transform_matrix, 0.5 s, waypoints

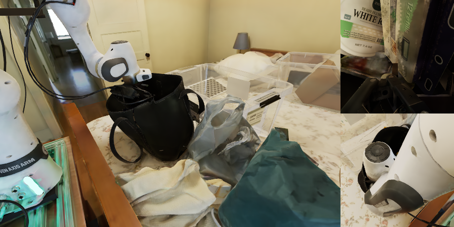R 479 183 128, 21 6 -98, -40 92 -3, 58. Camera 195 -548 545, 45 74 -51, 84 -54 -4
matrix: -0.891 -0.402 0.209 0.479 -0.400 0.915 0.055 0.183 -0.214 -0.034 -0.976 0.128; gripper: 0.058

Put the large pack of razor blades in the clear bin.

matrix: -0.886 -0.428 0.179 0.466 -0.447 0.891 -0.084 0.145 -0.124 -0.154 -0.980 0.123; gripper: 0.050
